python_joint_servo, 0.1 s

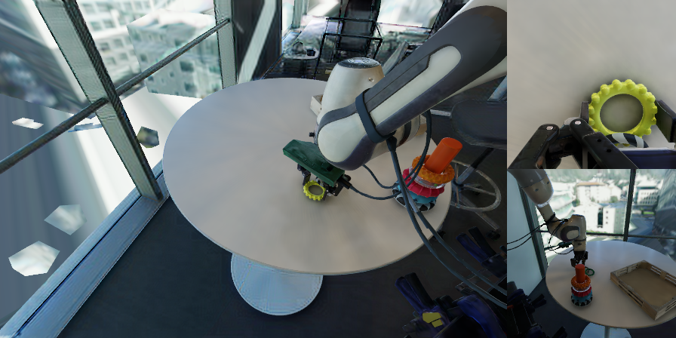R joints 21 39 -6 -115 15 154 80, 576 150 12, 0 5 -100, 97 24 1, 65. Camera 283 505 537, 61 -33 -72, -48 -88 0
arm.servo_j([0.363, 0.681, -0.105, -2.006, 0.259, 2.685, 1.399])
arm.gripper.move(0.065)

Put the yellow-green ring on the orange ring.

arm.servo_j([0.243, 0.611, 0.013, -2.023, 0.365, 2.614, 1.287])
arm.gripper.move(0.025)
